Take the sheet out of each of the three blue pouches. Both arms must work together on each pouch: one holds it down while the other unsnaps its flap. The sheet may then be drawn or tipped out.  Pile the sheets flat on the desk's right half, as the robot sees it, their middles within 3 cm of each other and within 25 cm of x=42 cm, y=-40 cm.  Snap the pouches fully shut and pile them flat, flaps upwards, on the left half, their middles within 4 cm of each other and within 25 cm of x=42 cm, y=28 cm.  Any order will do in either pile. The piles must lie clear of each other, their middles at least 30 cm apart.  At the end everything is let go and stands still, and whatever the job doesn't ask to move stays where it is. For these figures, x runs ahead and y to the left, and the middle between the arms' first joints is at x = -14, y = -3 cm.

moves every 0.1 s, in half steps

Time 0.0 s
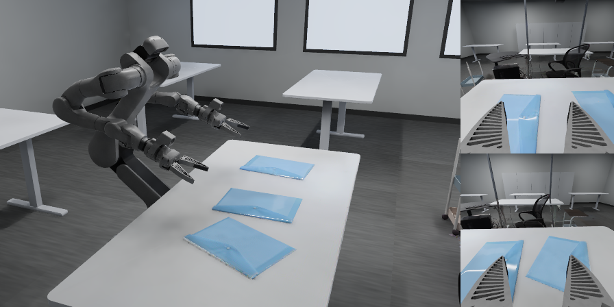C520 R473664633587537467464500407119e331615707 L518658757589534469466503406119e364608814

R519514489503494514485
R537526478508488527484
R554518479511486530493
R562516478511486532500e670708346
R563520469508484529500e668670293
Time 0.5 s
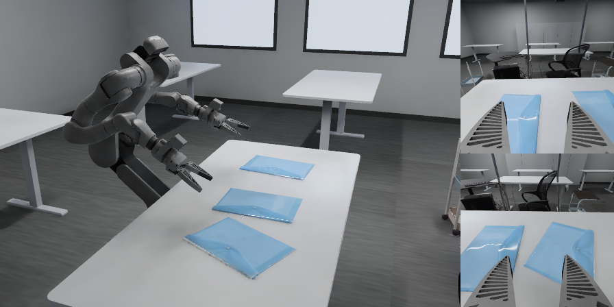C520 R479673628579557477471500404103e345640690 L518658757589534469466503406119e364608814

R551506476506490523500e620602283
R546506462501490527500e608532219
R539520450505496532500e600492226
R537528425505500538500e605464223
R529528398505508538500e594442241
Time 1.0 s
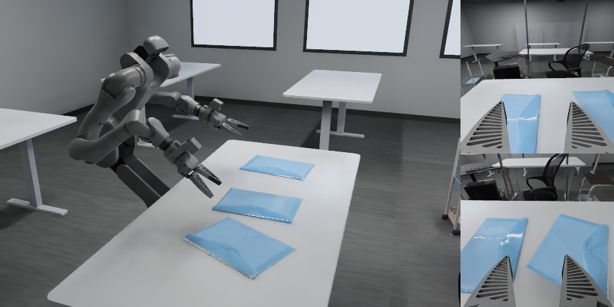C520 R488678627572567484476503403103e361650655 L518658757589534469466503406119e364608814

R523524373505518538500e584426266
R513524359505528532500e565418309
R506522356503534527500e537410349
R502516376499534515500e509420401
R499516415499530504500
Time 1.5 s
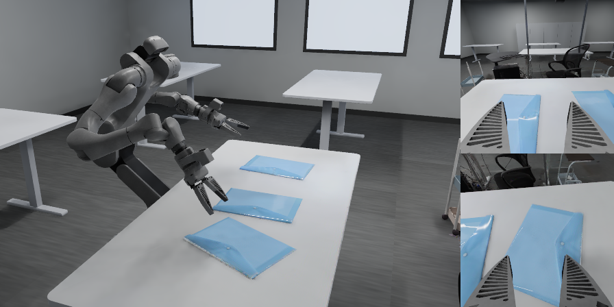C520 R491684601555579473455501411103e370635622 L518658757589534469466503406119e364608814

R494522434503528501500
R490526438503528503500e488436455
R493528439503528503500e496430453
R494528436501526504500
R497530439501524502500
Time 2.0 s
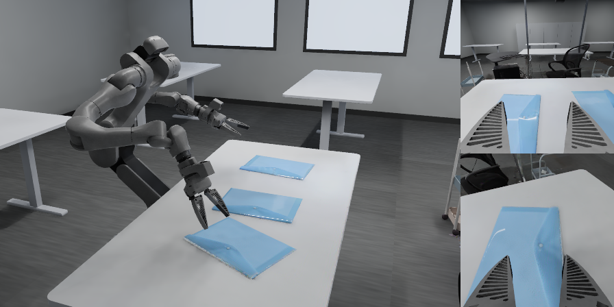C520 R490691585546580462434502425103e369623613 L518658757589534469466503406119e364608814

R505528437500522500500
R507512461502512499500
R516510469501508497500
R518524474502506499500e521494488
R521520469e524496489
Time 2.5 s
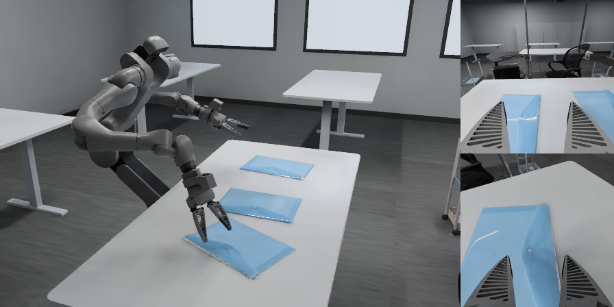C520 R491698576541582459428502431103e373622611 L518658757589534469466503406119e364608814

R517500475497504497500
R515502482
R513510483
R515508482
R512506485
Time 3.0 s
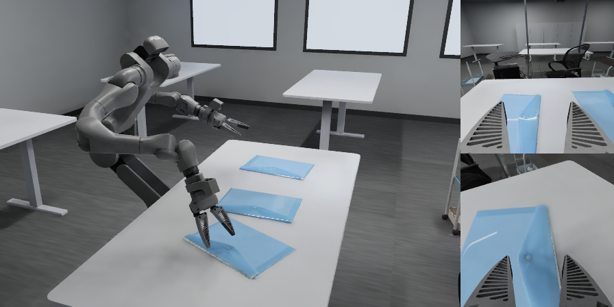C520 R494701573541581458427502432103e376623611 L518658757589534469466503406119e364608814

R510506488
R509506490
R509506490
R509506488
R509504488
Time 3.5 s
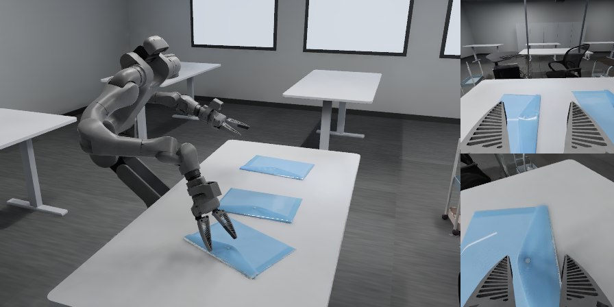C520 R496704571541581458426502432103e378625611 L518658757589534469466503406119e364608814

R506500494
R505498496
R501498496
R501498496
R501498496
R501498496
hold
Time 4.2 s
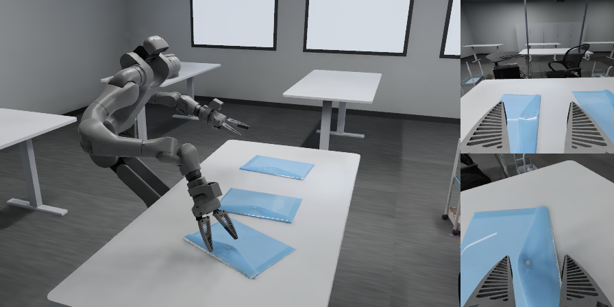C520 R496704571541581458427502432103e378625611 L518658757589534469466503406119e364608814

hold
hold
R501508497
R501516497
R500518500
R502514499
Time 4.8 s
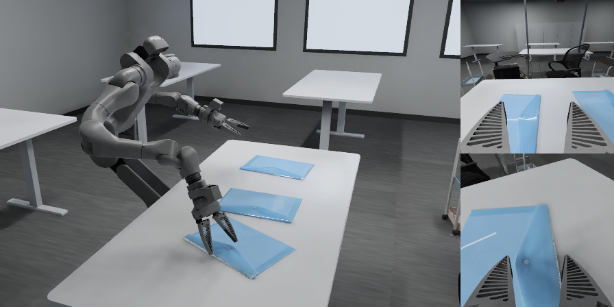C520 R496706570541581458427502432103e378626612 L518658757589534469466503406119e364608814

R502506499
R504506499
R504508499
R502510499
R502508499
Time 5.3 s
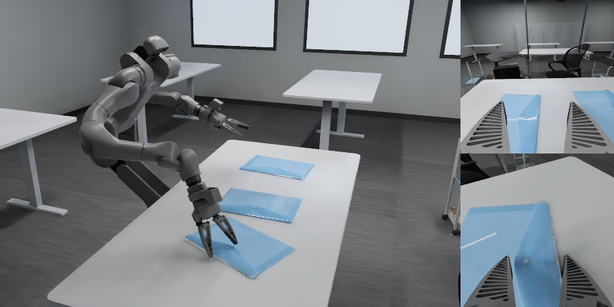C520 R496708570542580457427502432103e379627612 L518658757589534469466503406119e364608814

R502506499
R501506502
R499506503
R497504503
R497504503
R497504503
R497504503
R499504503
R499504503
R497504503
R496504501
R496504501
R496504501
R496500501501500502492
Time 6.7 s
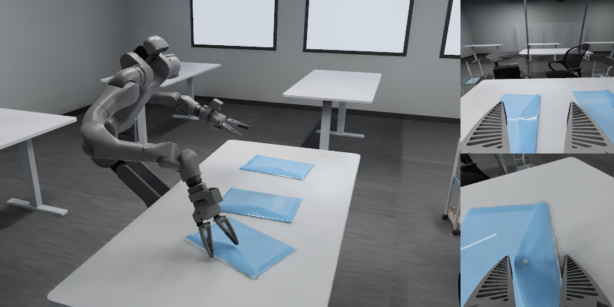C520 R497708570542580457427502432102e379628613 L518658757589534469466503406119e364608814

R496496501501500502492
R497496503503500501484
R498500505503500501484
R500502506503500501484
R500502506502500499486
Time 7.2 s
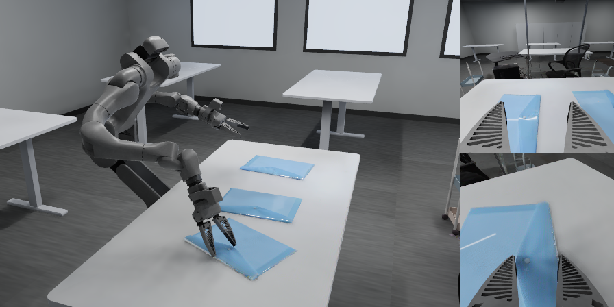C520 R497708569541580457427501432084e379627612 L518658757589534469466503406119e364608814

R498502505502500499487
R498502505502500499492
R508498512503484501492
R517494517503470501492
R515496512500466500490
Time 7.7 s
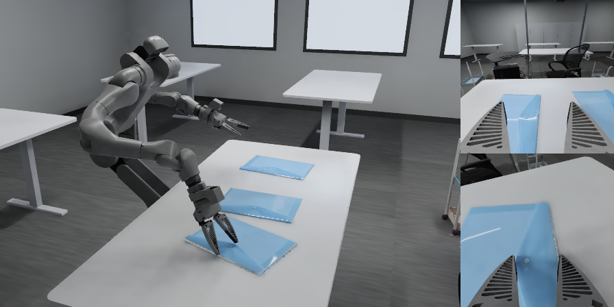C520 R500708573547581466437504423084e378624610 L518658757589534469466503406119e364608814

R515498505496464501490
R511498500494466502490e500500500
R510498499496472501490e503514508
R506506506500480500490
R507502502498482501490
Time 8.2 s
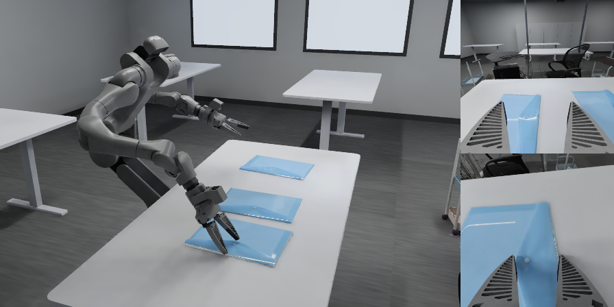C520 R503708576555581478458504409084e378622609 L518658757589534469466503406119e364608814

R508500497496482501490
R507502495496482501490e508514506
R508502497498482501490e507520508
R505504502500490500490
hold
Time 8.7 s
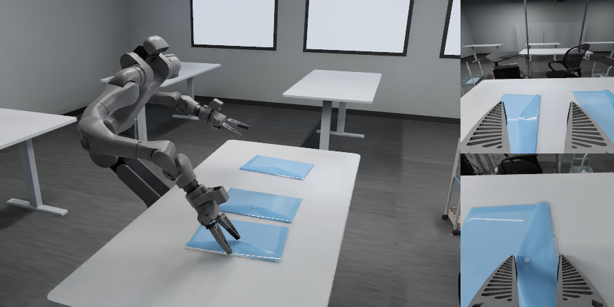C520 R505708577557581485470503405084e380623609 L518658757589534469466503406119e364608814

R499502496
R499502496
R498502494
R497502497
R497502497
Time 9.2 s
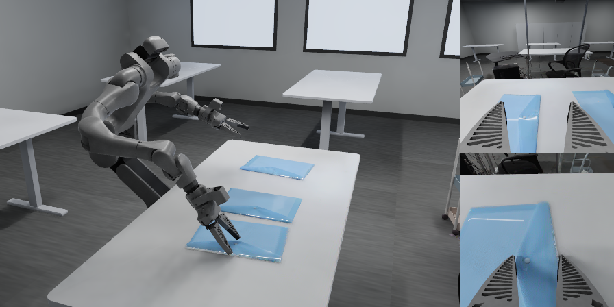C520 R505708577557581485470503405084e380623609 L518658757589534469466503406119e364608814

R499502496
hold
hold
hold
R498500501500500500521 L515516501503502509484
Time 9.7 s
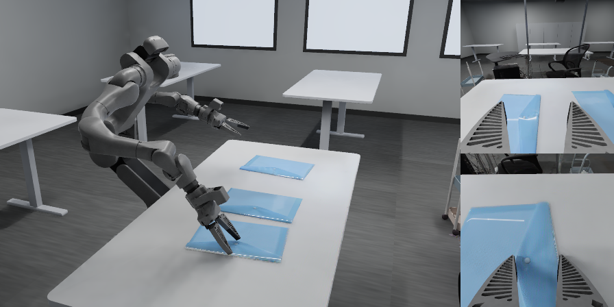C520 R505708576557581484471502404086e380623610 L519660757588536469466503406114e366610814

R498500501500500500521 L528532501508504516484
R500476500500500500515 L538530495506506517494
R502452499e501502502 L540528494506506517500
R504446524501496497500e494508506 L542526493507504519500
R503460550502494495500 L542524492507504519500
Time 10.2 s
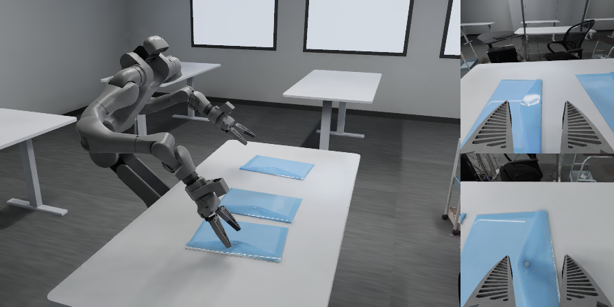C520 R505699577558580484472501404103e379623610 L526671758579554470462503407102e383631816

R505478566502490493500 L544522493508506516500
R506494583504486494500 L544522493508506516500e638576506
R507496585504486492500 L543528495508506516500
R511490577501488491500e478522521 L545528501508506516500
R508494576501488491500e480524522 L543534508512504521500
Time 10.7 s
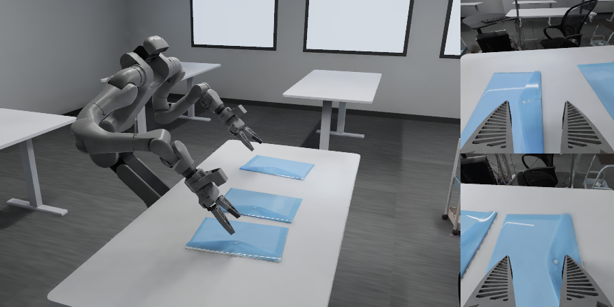C520 R507697596564576491483503402103e373625613 L535678756569565469457502410102e413642823

R510490575501486491500 L545540512514504527500e677430604
R510490575501486491500 L554544519516504528500e688428586
R512488574501486491500 L563544526519504529500e687422567
R512488574501488491500 L567542527518504526500e672420549
R510490575501488491500 L570536530516502522500e646420533
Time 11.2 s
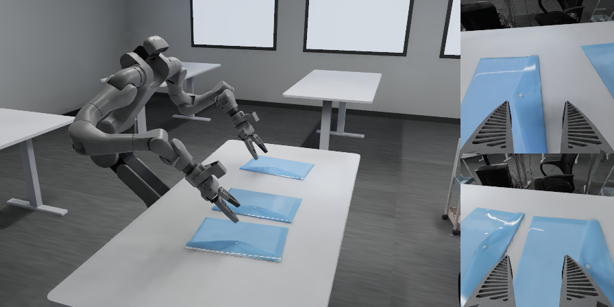C520 R509695614569572500495505400103e369628616 L542690756552580472452500412102e443631835

R509488573501486491500 L566526523512500510500
R510488575501486491500 L550526503507500508500
R510490575500488489500e488514515 L541530496e554460504
R512488574500488489500e491514516 L538530495501500502500e543456508
R511488577501486491500 L538536499
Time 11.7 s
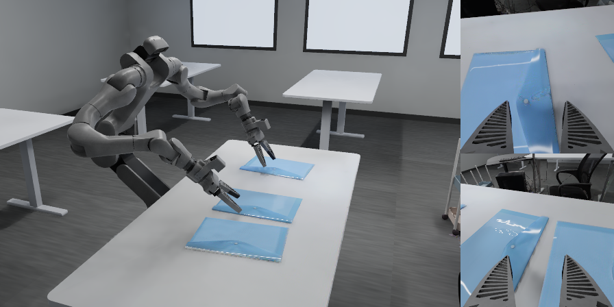C520 R510694633574567508507505400103e366630619 L551700755546585475451501413102e459621836

R512484574501486491500 L537536495
R515482573500486489500 L523518494e522474503
R517480572500488489500 L511500496e517460513
R517478572500488489500 L508494506
R517476570500488489500 L503496503
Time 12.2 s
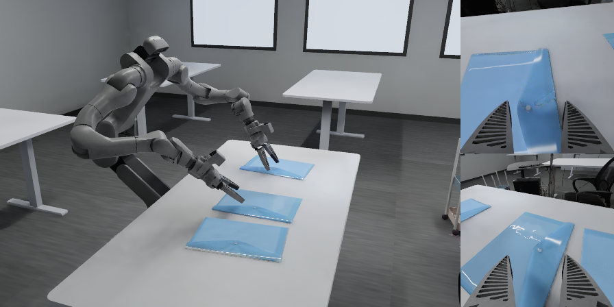C520 R512693652576563517519505402103e366632621 L555703755547585476452502412102e464616837

R517478570500488489500
R517480570500488489500 Le508478506
R517478564500490489500e508522516 Le509474507
R517478553501492491500e508522516 L503500503
R512484545502494493500
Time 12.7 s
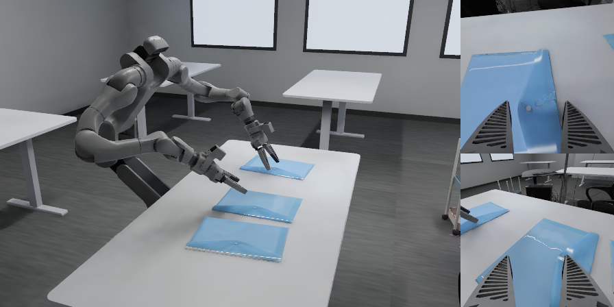C520 R514691668578558525528504404103e368636624 L555703755547585476452502412102e465614837

R509486524501496496500
R509486520
R508488523501496496500 Le506482504
R508488523501496496500 Le506482504
R507488519 L503496501
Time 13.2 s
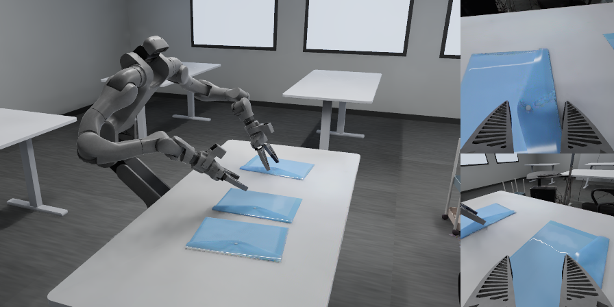C520 R514691674578557527531504405103e369638625 L555703755547585476452502412102e465612838

R507488514
R506490511499498496500
R508490510
R507490513
R508488510501498496500
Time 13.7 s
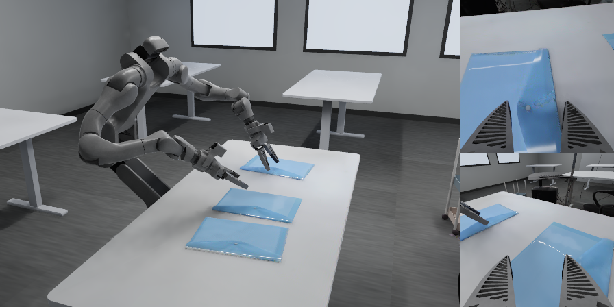C520 R515690677578556528532503405103e370639626 L555703755547585476452501412102e465612838

R506490506
R505492502
R504494499
R504492499
R504494499
R504494499
R504494499
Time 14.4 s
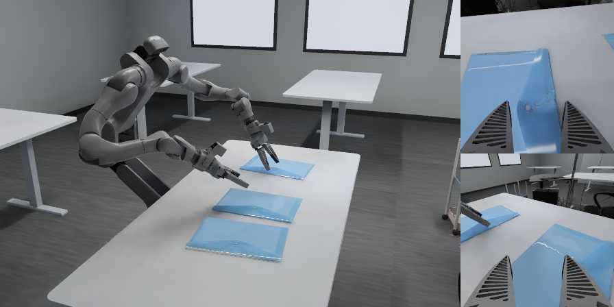C520 R515689678578555529532503405103e370639626 L555703755547585476452501412102e465612838

R502496499
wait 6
R504498528499496498500
R506498557501492496500
R507496572501490496500
R507494574501492496500
R509492573501492496500
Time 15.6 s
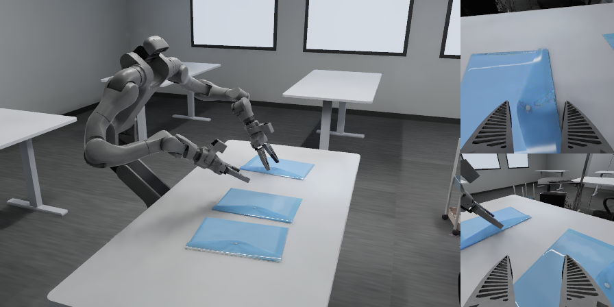C520 R516689692578553534539501408103e373644630 L555703755547585476452501412102e465612838

R507492572502492495500
R508494571501494496500
R507496572501494497500e521532541
R507494574501494497500
R504498577501492497500
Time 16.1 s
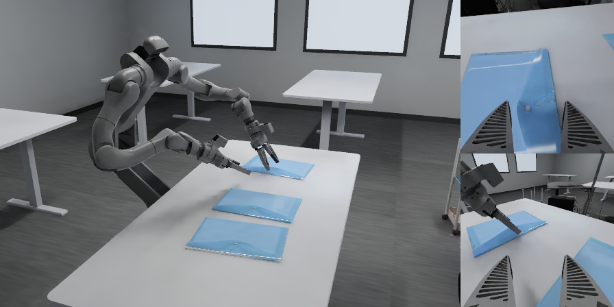C520 R517688711578550539544500410103e378650638 L555703755547585476452501412102e465612838

R505500573501494497500
R506502570501496497500
R505502573502496499500
R505502573500496500500
R505502573500496500500
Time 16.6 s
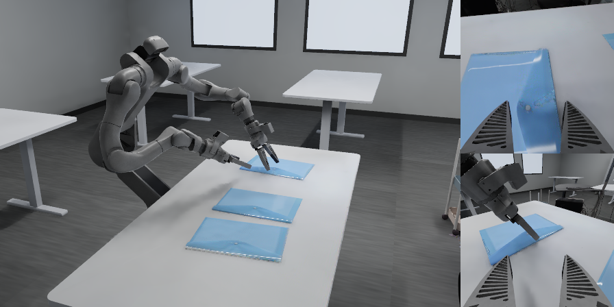C520 R518689729577548542548500412103e384655648 L555703755547585476452501412102e465612838

R505502573502496499500
R505502573502496499500
R503504573
R503502573500496500500e518512557
R504502575
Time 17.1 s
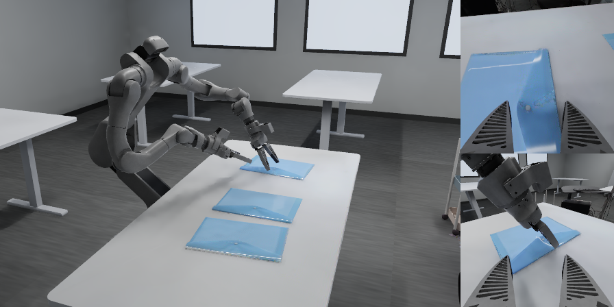C520 R519689747576547545551500414103e389659659 L555703755547585476452501412102e465612838

R499504579500494500500
R500504577
R505504573500496500500
R504504575
R509510573502496499500
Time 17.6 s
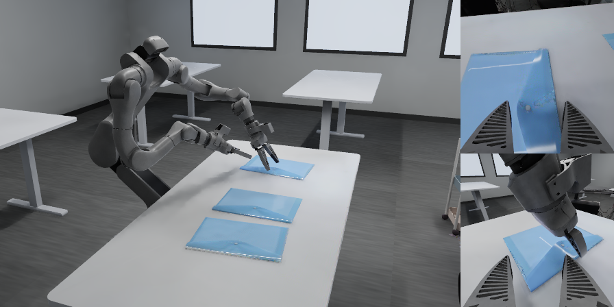C520 R519691766574547547554500416103e394660671 L555703755547585476452501412102e465612838

R512514574
R509510543e510498535
R511514532
R514528533
R513530536
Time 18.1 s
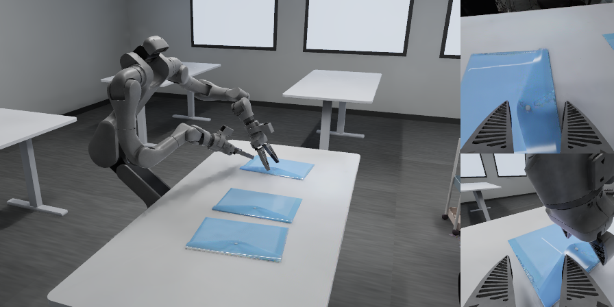C520 R523695776574547548554500416103e398659678 L555703755547585476452501412102e465612838

R508514523
R508512516
R509516514
R509518514
R507514513
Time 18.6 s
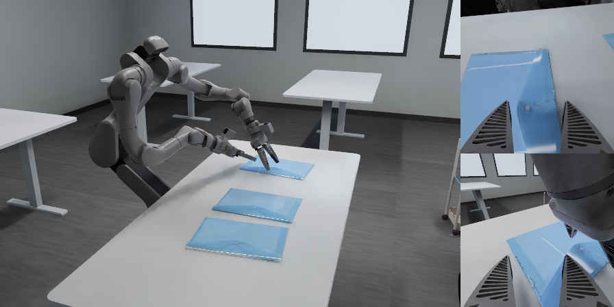C520 R526699778574547548554501416103e400659681 L555703755547585476452501412102e465612838

R504512511
R504510511
R502510512
R501508510
R503510509
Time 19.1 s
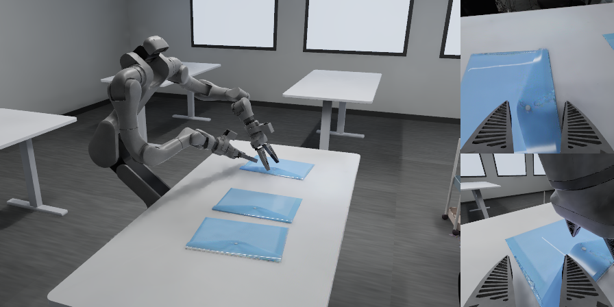C520 R527702780574547548554501416103e401659682 L555703755547585476452501412102e465612838

R501506508
R498502507
R496502508
R496502508
R496502506
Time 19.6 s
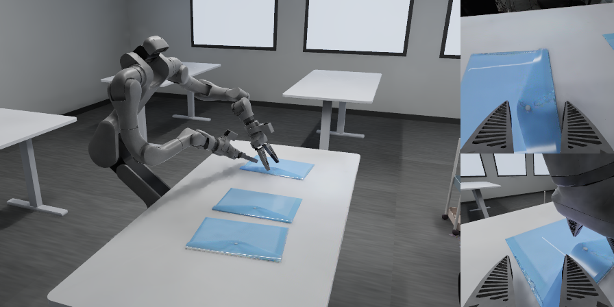C520 R528702780574547548554501416103e402658682 L555703755547585476452501412102e465612838

hold
hold
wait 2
R502510499500498500460 L502510499
R502518499500498500460 L501516497
R502520495500500500460 L506516500
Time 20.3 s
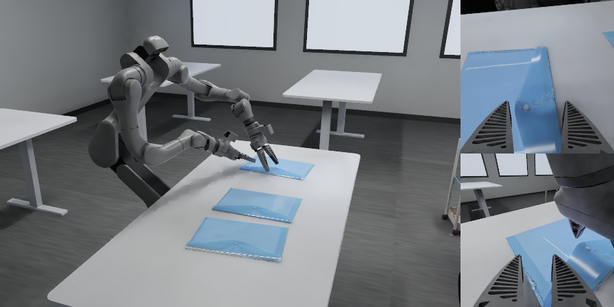C520 R528704781574547549555501417054e402658682 L554705754546585475452501413102e466612837

R502518495500500500460 L506512500
R501512496498500501469 L505508502
R501510496498500501493 L505508502
R499512496 L503512503
R499510498 L503508503
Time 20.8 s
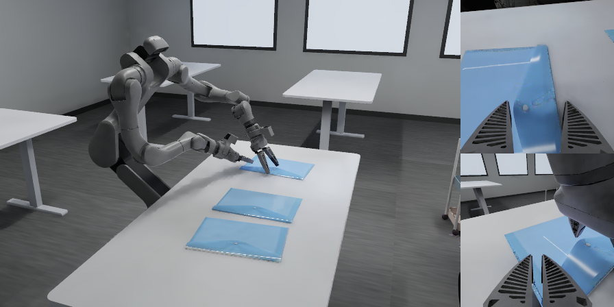C520 R528707780573547549555501417018e402658682 L555707754547585475452501412102e466613837

R500510500 L503508503
R499512498 L503510503
R500506500 L503508501
R499506498 L503504503
R497506499 L501504504
